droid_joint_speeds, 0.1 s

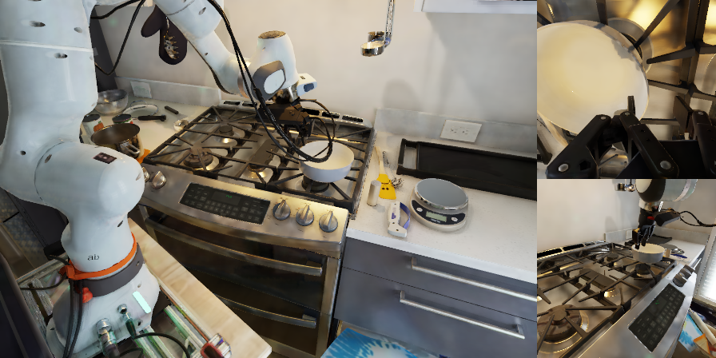R joints 25 16 -22 -126 6 158 -19, 622 20 145, 27 -5 -96, -28 95 -13, 47. Camera -70 -522 633, 58 57 -59, 68 -73 -3

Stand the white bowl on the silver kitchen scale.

[-0.18, 0.28, 0.18, 0.12, 0.14, 0.17, -0.11, 0.47]
